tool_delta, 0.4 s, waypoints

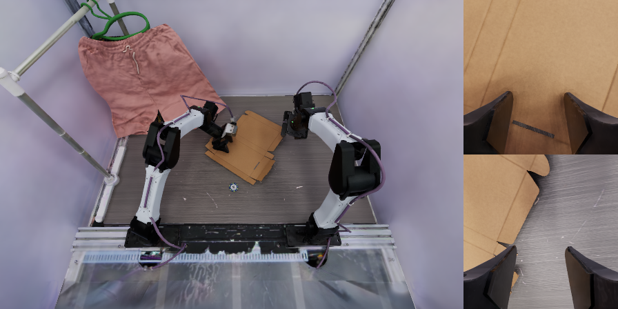R 247 755 527, -1 87 49, 99 8 -13, 50. L -21 834 524, 76 62 -20, -27 1 -96, 56. Camera 855, -1 87 49, 100 1 0

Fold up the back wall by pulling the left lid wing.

R500500500500500500500 L493505506499499499499
